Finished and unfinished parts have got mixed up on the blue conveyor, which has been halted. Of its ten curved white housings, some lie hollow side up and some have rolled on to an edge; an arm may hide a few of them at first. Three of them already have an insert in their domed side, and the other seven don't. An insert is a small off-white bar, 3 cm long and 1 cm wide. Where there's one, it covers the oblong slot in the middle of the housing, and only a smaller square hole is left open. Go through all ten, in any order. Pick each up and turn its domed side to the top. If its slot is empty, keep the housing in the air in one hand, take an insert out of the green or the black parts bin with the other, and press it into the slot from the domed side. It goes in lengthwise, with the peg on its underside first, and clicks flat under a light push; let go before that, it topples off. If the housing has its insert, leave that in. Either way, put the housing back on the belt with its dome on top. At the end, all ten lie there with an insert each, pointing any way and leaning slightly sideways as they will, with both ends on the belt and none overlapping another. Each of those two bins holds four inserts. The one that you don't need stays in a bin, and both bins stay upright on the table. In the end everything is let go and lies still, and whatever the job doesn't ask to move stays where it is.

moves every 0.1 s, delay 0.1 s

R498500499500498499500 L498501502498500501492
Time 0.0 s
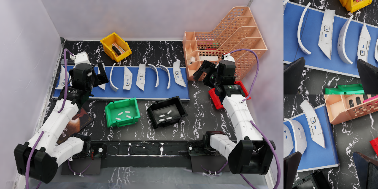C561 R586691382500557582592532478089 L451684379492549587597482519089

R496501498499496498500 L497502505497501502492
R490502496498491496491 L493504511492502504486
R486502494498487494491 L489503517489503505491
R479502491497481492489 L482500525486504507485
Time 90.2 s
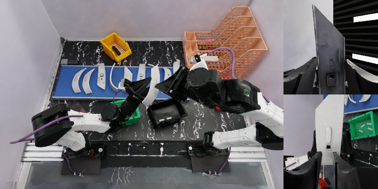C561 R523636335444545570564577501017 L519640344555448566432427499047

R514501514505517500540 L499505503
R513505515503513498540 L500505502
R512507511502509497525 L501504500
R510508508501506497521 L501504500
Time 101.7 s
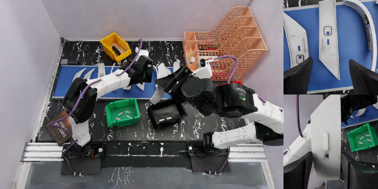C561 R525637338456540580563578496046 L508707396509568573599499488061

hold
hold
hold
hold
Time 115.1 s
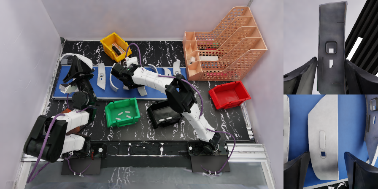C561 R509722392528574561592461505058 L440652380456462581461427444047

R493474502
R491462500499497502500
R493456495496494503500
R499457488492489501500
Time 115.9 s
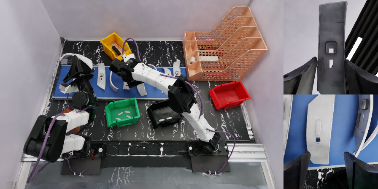C561 R510712388526578557588457520055 L440652380456462581461427444047

R505461479491474507500
R502472479490473507494
R501480480489472507500
R500484480489471508494
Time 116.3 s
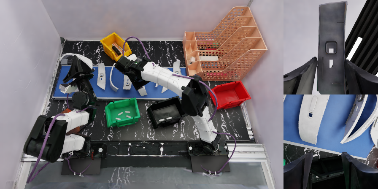C561 R514704380515584552581459543048 L440652380456462581461427444047

R500484480489471509500
R499484480490471510494
R498484481490471511500
R500485481490471512494 L505500499501502500490
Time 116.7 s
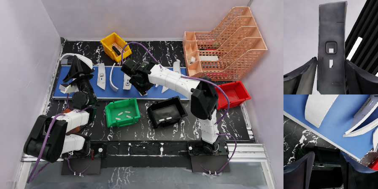C561 R518704373503591542567467567042 L440652380456462581461427444047

R501486480490471512500 L510500498501503500490
R502486479491470512494 L522501495501508500490
R501485478491470513500 L531502492500511500490
R500486478492471513494 L538504489500514501490
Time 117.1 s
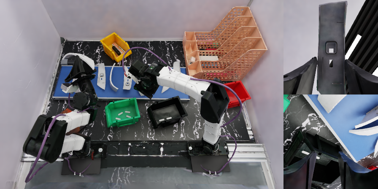C561 R522705366492595530549478584035 L444651380460461583458428445047

R500486480493473513500 L541505486499515501490
R498486483494477513500 L534507488499513501490
R499486484495478513500 L535507487499513501490
R499487483495478513500 L535507487498513502490
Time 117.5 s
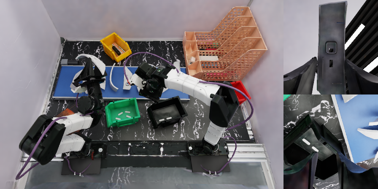C561 R526705360485597520532486594031 L457650376475459588449429452047

R500487483495479512500 L534508487498512502490
R500487482495478512493 L536507486498513502490
R501488481494477512493 L536508485498513503490
R502490481494479511495 L533509486498512503490
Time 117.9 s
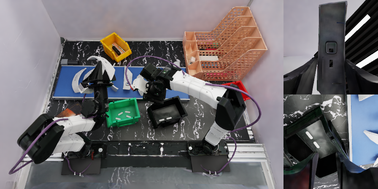C561 R528705355479597512516491598029 L468650371489459590441429460047

R503491479493479511500 L535509485498513503490
R504491477493478511500 L536509485498513503490
R504492477493479511500 L536509486497513503490
R503493477492479511500 L534507487498512503490
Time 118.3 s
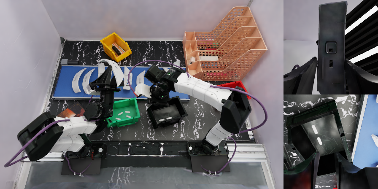C561 R532706350475597501497498600025 L481650365506459591436429472047

R501494479493481512500 L528505490498509502490
R501495480493483511500 L525505493498508502490
R499494483494486511500 L520503495499506502490
R497494486495488511500 L515501497499504501490
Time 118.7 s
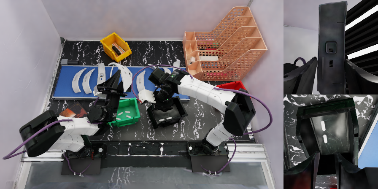C561 R535707345474596492482503598025 L489652361516460590434428480047

R496496488495490511500 L512501498499503501490
R496498488495491510500 L511501499499503501490
R494497489495492511500 L510501499
R492494492497494511500 L509502500
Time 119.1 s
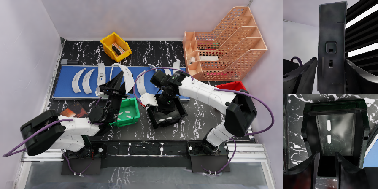C561 R536709343474596487475506597025 L492651359519460590433428482047

R491494494497495511500 L508502501
R489495496498496511500 L505503503
R489496497498497511500 L503502504
R489494497498498511500 L503502503
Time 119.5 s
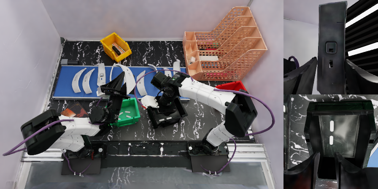C561 R537711341474595484471508595025 L493651358521460589433427483047

R489492497498498511500 L503502503
R488490498498498511500 L503502503
R488490498498498511500 L502502503
R489489498498498511500 L501502502
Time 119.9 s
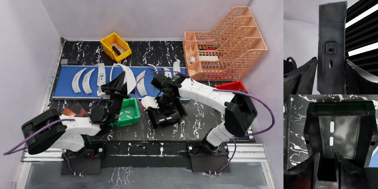C561 R537712341474595484470508595025 L494651359521460589433427483047

R489490498498498510500 L500502501
R490490497499499509500 L500502501
R491493496499499507500
R494496497498499505500
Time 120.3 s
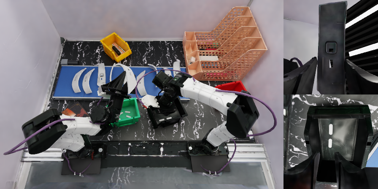C561 R536710341468593484469506595025 L494652359521461589434427484047

R497499498
R499501498
R500502499
R501502500
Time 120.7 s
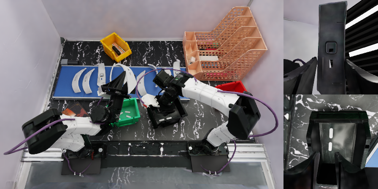C561 R534709341464592482468506595025 L494652359521461590434427484047

R501502500
R501502500
R501502500
R501502500
R501502500
R501502500
R502502500
R502508501502501495494
R503515502503501493494
R502528504505500490493
R500536504506499489500
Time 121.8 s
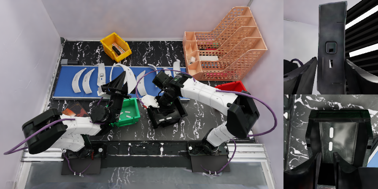C561 R535712341467593482469507595019 L494652359521461590434427483047

R498529504506499491500
R497526506506500494500
R497521507506501497500
R497521506505501498500
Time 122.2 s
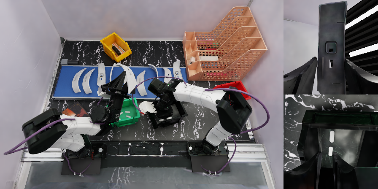C561 R536722340476596483467508594017 L494652359521461590434427483047

R497520504504501499500
R496517504504501500500
R496513503503501500500
R496511503503501500500
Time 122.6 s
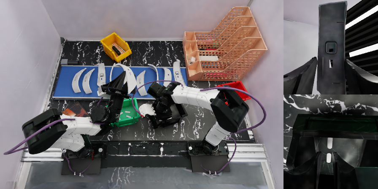C561 R536728341478596484468508594017 L494652359521461590434427483047

R496510503
R497507502
R497506501502500500500
R496506500501499502500
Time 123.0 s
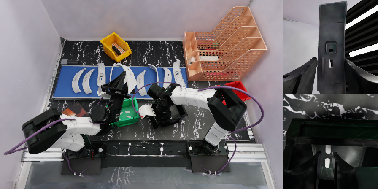C561 R535731341477596485468507594017 L494652359521461590434427483047

R496506499
R497505499
R496502500
R496500500
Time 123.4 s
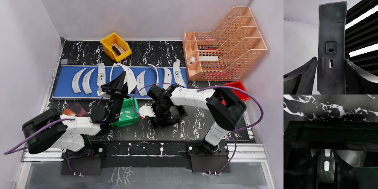C561 R535733341476596485468506594017 L494652359521461590434427483047

R497500499
R497500499
R497500499
R498500498
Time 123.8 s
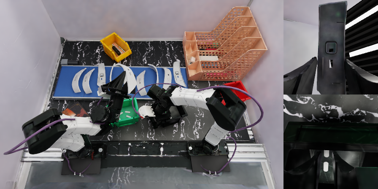C561 R535733341476596486468506594017 L494652359521461590434427483047

R498500499
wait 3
R500495501
R500491501
R500480503500499501500
R500469505
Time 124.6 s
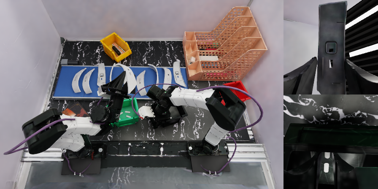C561 R535733341476596485467506594017 L494652359521461590434427483047

R498452504499499503500
R497440502499499505500
R501437497498499507500
R506440495497500508500
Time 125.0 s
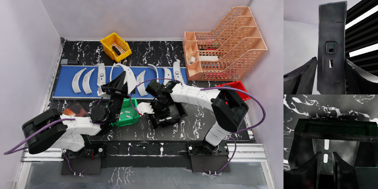C561 R532722342474595484465506593017 L494652359521461590434427483047

R511457494497502506500
R511471495497502505500
R508486496497501504500
R505493499497501504500
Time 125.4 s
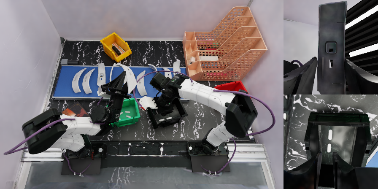C561 R533712340468593482466506594017 L494652359521461590434427483047

R503495500499500504500
R504496500499500503500
R503496499
R503496500
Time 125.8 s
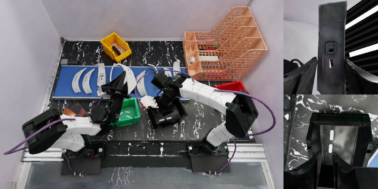C561 R533711340466592480466508594017 L494652359521461590434427483047

R504496500
R504496501
R503496501
R502496500
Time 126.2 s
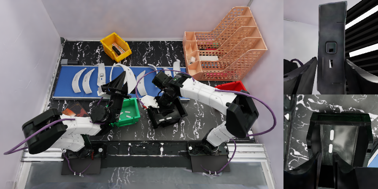C561 R534711340465592480466508594017 L494652359521461590434427483047

R501498499
R502499499
R502500499
hold
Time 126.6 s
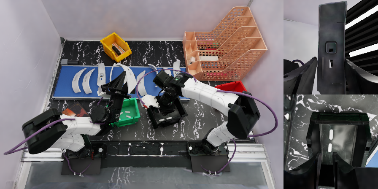C561 R534710341464591481466506594017 L494652359521461590434427483047

hold
hold
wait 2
R501507501502501497504
R501513503504502493500
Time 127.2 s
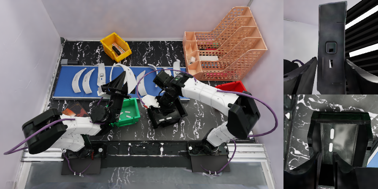C561 R534710340464591480466507594017 L494652359521461590434427483047

R501527504505502490505
R499537508507502488500
R498535507506501489500
R498534509506502491500
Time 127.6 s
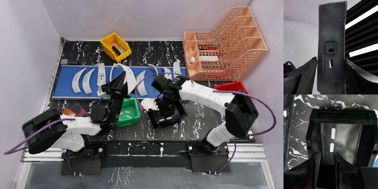C561 R536716339471594481466508594022 L494652359521461590434427483047

R496529510506502495500
R496528509506502496500
R496527507504502496500
R496523506504502497500
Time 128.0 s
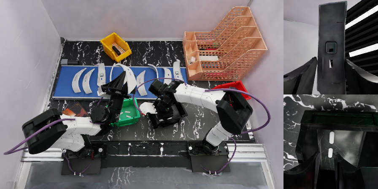C561 R536724340476596483467508594022 L494652359521461590434427483047

R496520506504502498500
R496518505504501498500
R496517504503501498500
R496514504503501498500
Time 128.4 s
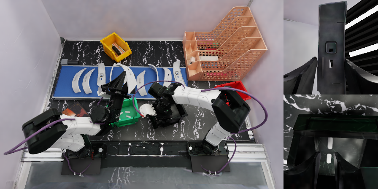C561 R536728340476596484467507594022 L494652359521461590434427483047

R497514503502501499500
R496514502501500500500
R496513501
R496511501
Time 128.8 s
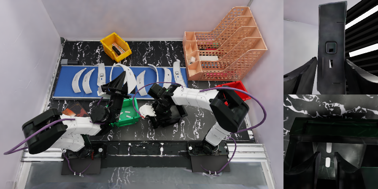C561 R536730341475596485467506594022 L494652359521461590434427483047

R496509502
R497507501
R497507501
R498507500
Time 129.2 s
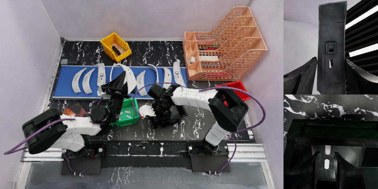C561 R535731341475596485467506594022 L494652359521461590434427483047

R498506500
R499504500
hold
hold
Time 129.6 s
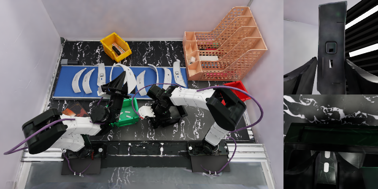C561 R534733341475596485466506594022 L494652359521461590434427483047

hold
hold
R500502501
R499503501
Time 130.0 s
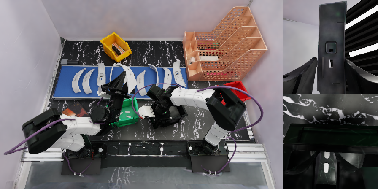C561 R534733341475596485467506594022 L494652359521461590434427483047

R499505500
R499506501
R499506501
R499507501
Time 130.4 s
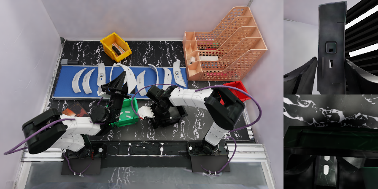C561 R534734341476596485467506594022 L494652359521461590434427483047

R499507501500500500496
R499506501
R499506501500499501494
R500506500
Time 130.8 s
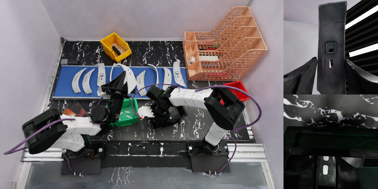C561 R534734341476596486467506594018 L494652359521461590434427483047

R500506499499499500494
R500505499
R500505498498499500495
R501505497
